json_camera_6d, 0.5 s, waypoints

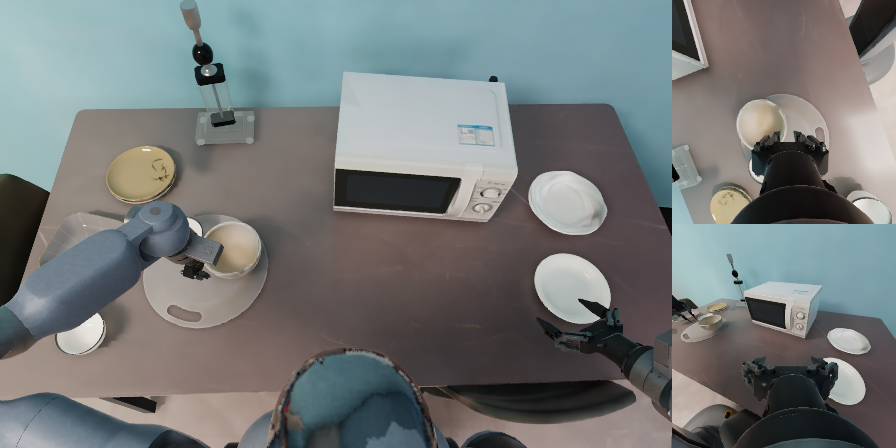R 449 172 907, -34 -35 87, 92 -31 24, 103. L -300 109 1075, 3 34 94, -32 90 -31, 31. Camera 1121, 2 -48 -87
{"right": {"position": [0.449, 0.172, 0.907], "rotation": [-0.191, -0.885, -0.425, 0.920, -0.313, 0.237], "gripper": 0.103}, "left": {"position": [-0.300, 0.109, 1.075], "rotation": [0.947, 0.290, -0.137, -0.319, 0.896, -0.310], "gripper": 0.031}}

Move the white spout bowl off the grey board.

{"right": {"position": [0.449, 0.172, 0.907], "rotation": [-0.191, -0.885, -0.425, 0.920, -0.313, 0.237], "gripper": 0.103}, "left": {"position": [-0.295, 0.128, 1.131], "rotation": [0.948, 0.287, -0.135, -0.316, 0.897, -0.309], "gripper": 0.031}}
